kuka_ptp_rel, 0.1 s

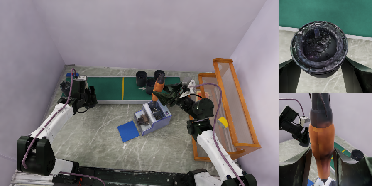R joints 16 68 49 37 -40 13, 327 -93 370, 52 82 25, 85 -53 -2, 38. L joints -5 83 61 -25 -9 -16, 380 284 140, 68 7 -73, 20 -97 10, 69. Camera -101 -22 985, 54 2 -84, 6 -100 2

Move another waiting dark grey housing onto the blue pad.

R: GRIP(20.4)
L: PTP_REL {A1 -0.94, A2 0.35, A3 1.16, A4 -3.46, A5 0.12, A6 -2.07}
L: GRIP(55.3)
